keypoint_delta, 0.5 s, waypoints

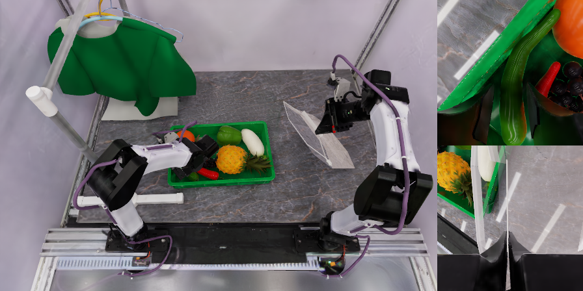R 291 729 473, -55 75 37, 82 41 40, 1. L -162 919 438, -45 77 44, 70 0 71, 40. Camera 942, -3 87 50, 100 3 0

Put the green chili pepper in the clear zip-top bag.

R500500500504502502496498498 L496506500501498501506501508
